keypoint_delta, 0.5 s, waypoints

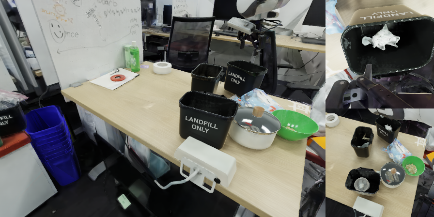R 435 229 891, 20 95 23, -40 -13 91, 89. Camera 468, 1 54 84, 100 -1 0

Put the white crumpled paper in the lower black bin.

R501499501511496495503501501
